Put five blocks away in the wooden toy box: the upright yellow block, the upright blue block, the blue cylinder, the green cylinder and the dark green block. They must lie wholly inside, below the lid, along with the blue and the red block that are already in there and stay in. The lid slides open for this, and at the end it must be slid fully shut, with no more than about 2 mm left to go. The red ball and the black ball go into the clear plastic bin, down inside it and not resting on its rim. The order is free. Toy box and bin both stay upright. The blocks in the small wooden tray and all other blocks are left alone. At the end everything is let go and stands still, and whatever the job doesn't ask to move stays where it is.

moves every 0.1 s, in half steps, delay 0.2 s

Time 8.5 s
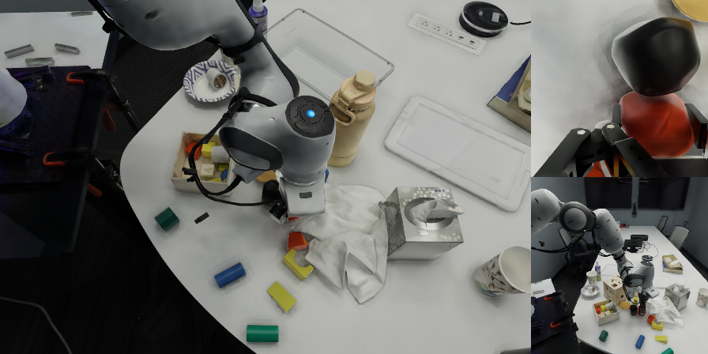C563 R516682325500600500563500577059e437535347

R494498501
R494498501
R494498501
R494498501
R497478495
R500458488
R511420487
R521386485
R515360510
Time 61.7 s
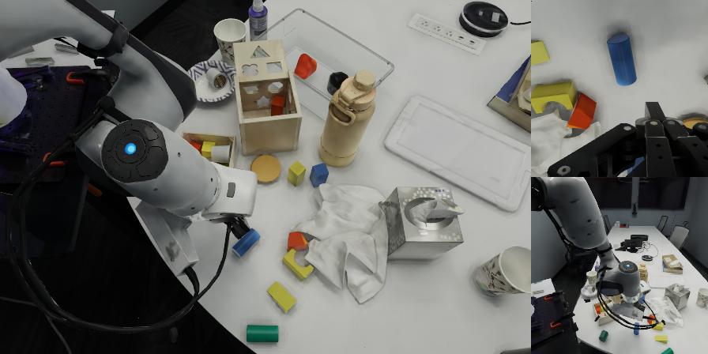C563 R488658311524596515440503580000e407507316

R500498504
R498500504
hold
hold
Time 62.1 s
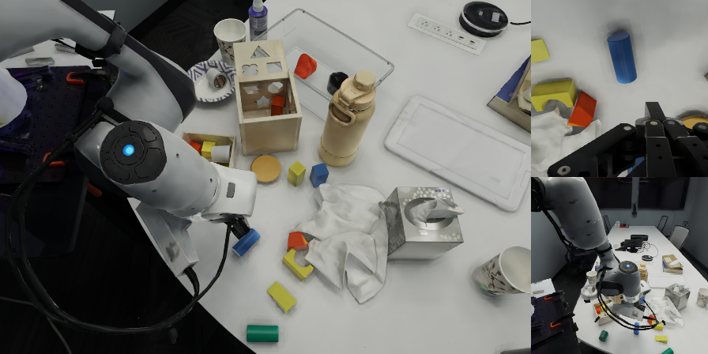C563 R488658311525596516440502580000e406507315

hold
R504502500493498509500
R511506498487494517500
R522516494480492528514
R533520492475492536513
R536520490470492539525
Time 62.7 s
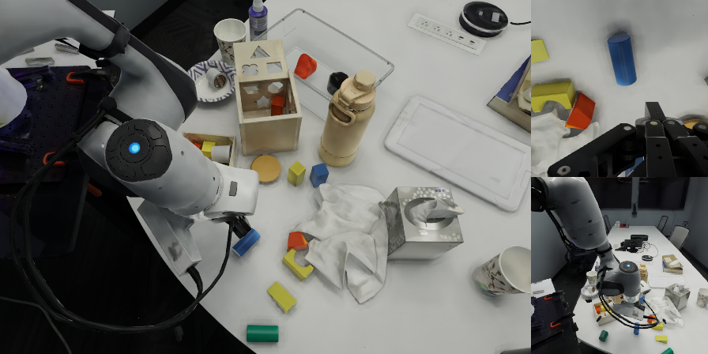C563 R488660312522597514438503578002e409508318

R535520489468492540515
R529526483468492540529
R527532479467492538519
R524536474466494536526
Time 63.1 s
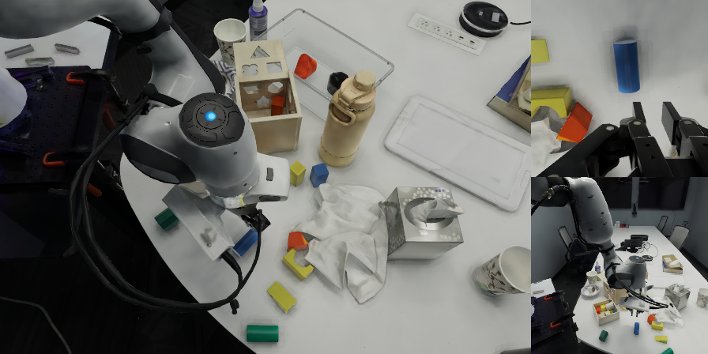C563 R492663313504600502432501573027e420510331

R524536474466494534517
R522528478471496526515
R518520480474498520507
R513514478479500515500
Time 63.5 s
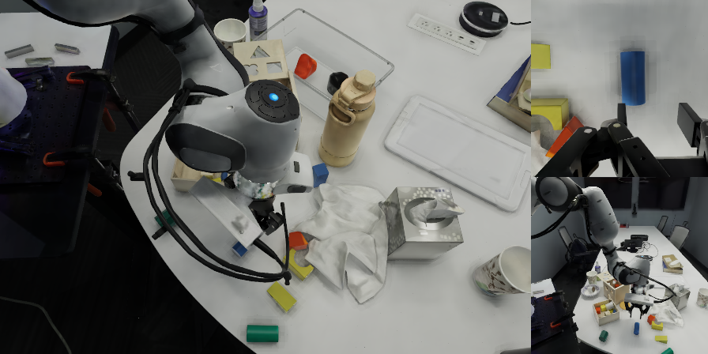C563 R493669312487598488427499568055e428516341

R508508479480502514500
R506506483482502513500
R507504484482502513500
R507504489483502510500
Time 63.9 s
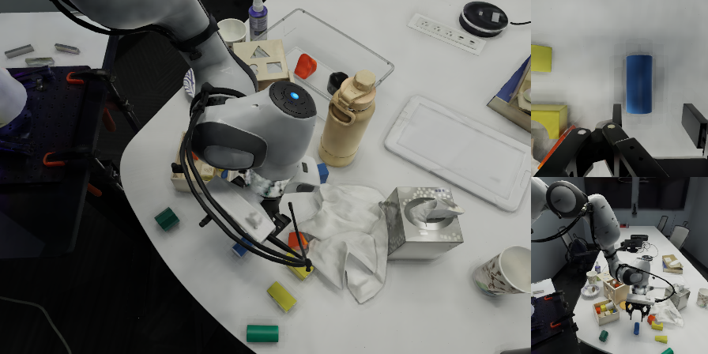C563 R493673310481596481425498566058e432522345

R510498489484502509500
R511492491487504505500
R511488491489504504500
R511484491490504503500
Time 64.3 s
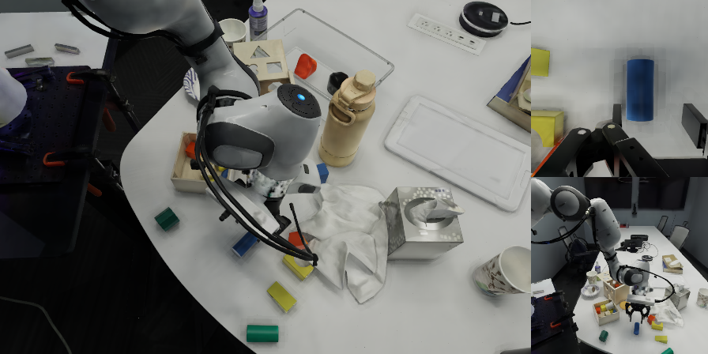C563 R493676310477595477424498565058e434525347

R510482489490504503500
R511482491492506502500
R510486494492504502500
R506492499
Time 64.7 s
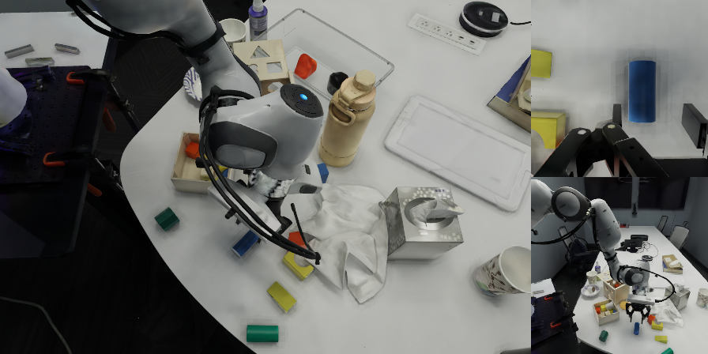C563 R493676309476594475424498565058e434525348

hold
hold
hold
hold
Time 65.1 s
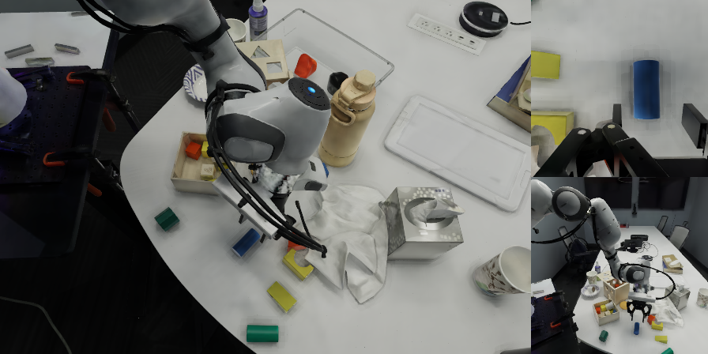C563 R494674309475593472425500566058e435525350

hold
hold
hold
hold
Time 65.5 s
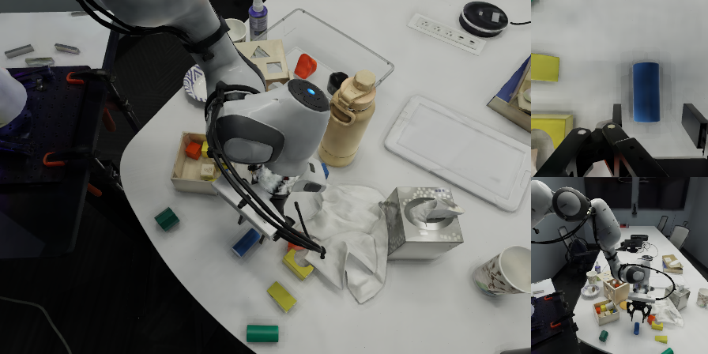C563 R494674308475593472425500567058e435526350

R502514496
R507528491
R503538489
R499542487
R498538489
R501532490
R503524494
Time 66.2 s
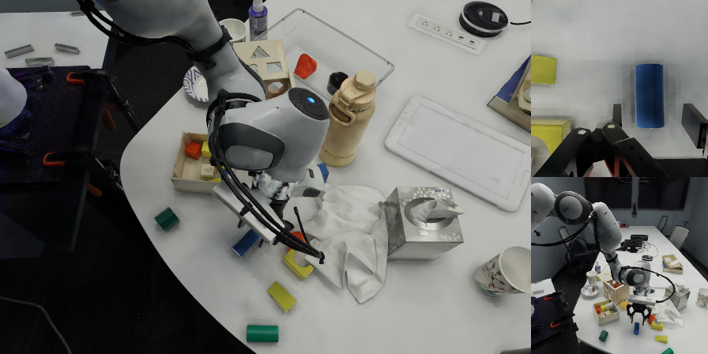C563 R493678307474592472426499567058e436529349

R504520495
R501514497503500494500
R500510500503500494500
R500506500503500494500
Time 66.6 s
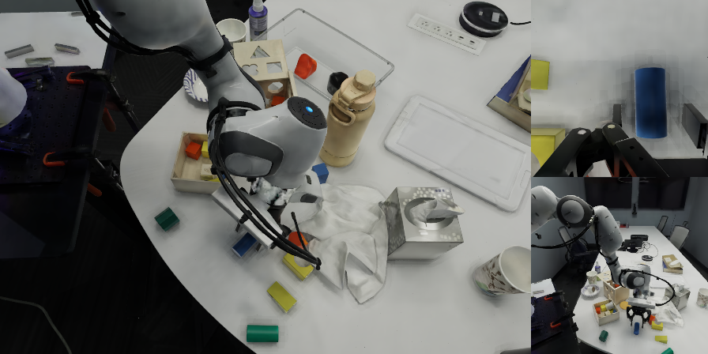C563 R492681306473592472426498567058e436531349

R501504502
R501504502501500495460
R502504503501500495460
R502504503501500495460
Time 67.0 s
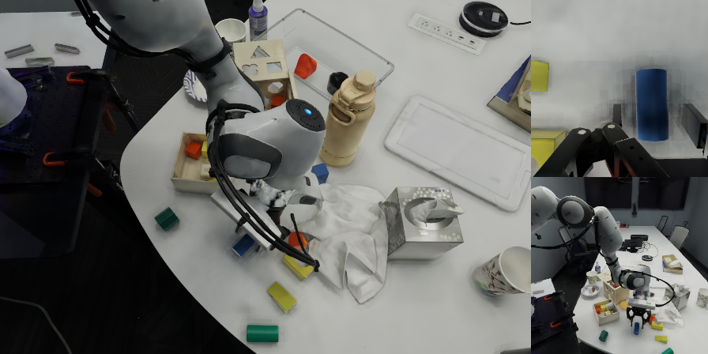C563 R492682306473592472426499567056e437532348

R499504503502500496460
R497502502501500497466
R496502500502500499472
R496502500502500499472
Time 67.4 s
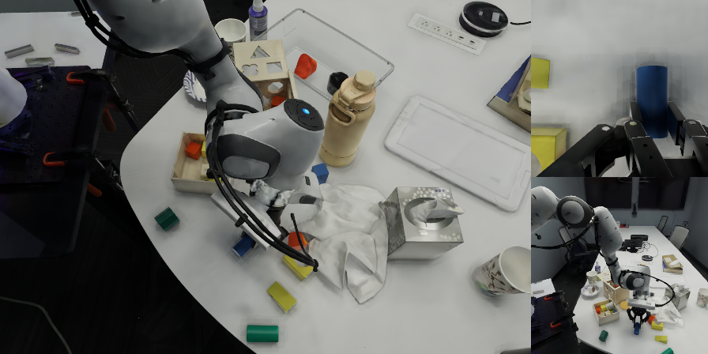C563 R492682306475593473426500567029e436532348

R496502500502500499472
R496502500
R497502502
R497502502
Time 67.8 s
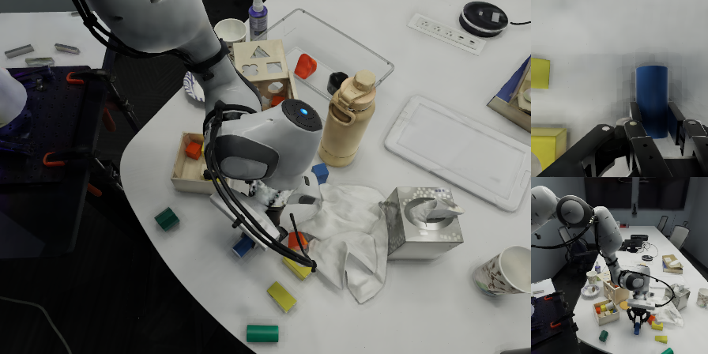C563 R492682306476593473426500567029e436531348

R497502502
R492480510
R487458517
R495428535504496500490
R507400552508494498490
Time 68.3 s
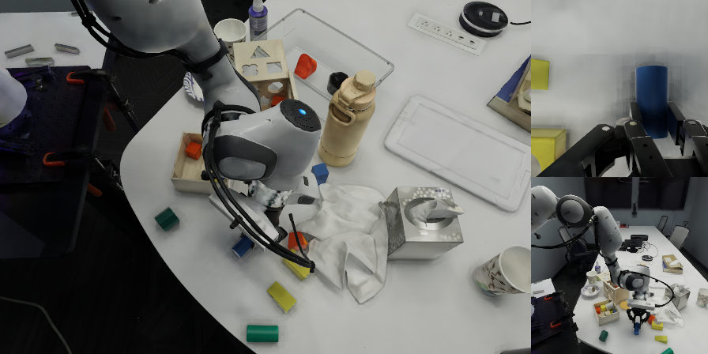C563 R492682306476593473426500567029e436530348

R519380575513492495490
R522370592515490494490
R510374608519490496490
R500382618521488497490
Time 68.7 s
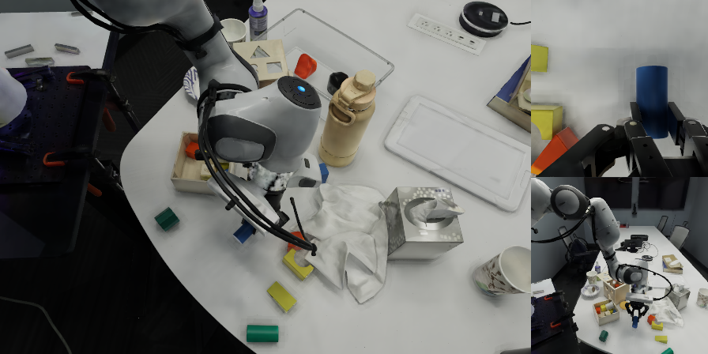C563 R494673313479595476425500566029e433522349

R490392624522488498490
R486398626525488499490
R485410616523490500490
R485420604522490501490
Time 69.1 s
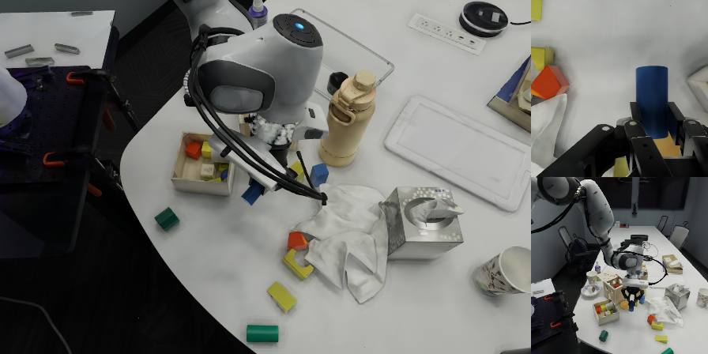C563 R497659331485598484421498562029e427510352

R485428593519492500490
R485434588517492501490
R487436589517492501490
R487438589517492501490
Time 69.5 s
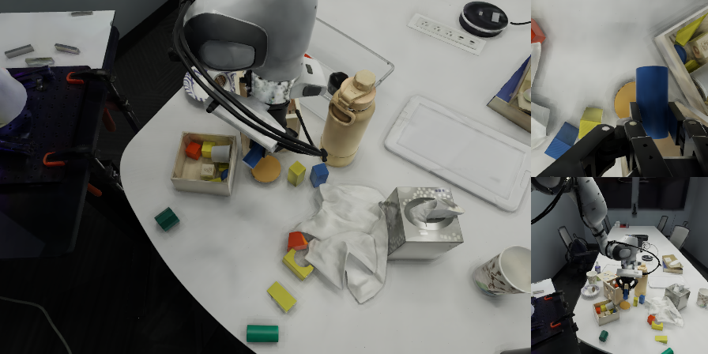C563 R497649347489599492419495558029e421502353

R489440592518492503490
R489442592518492503490
R490442589516492504490
R490446589515492503490
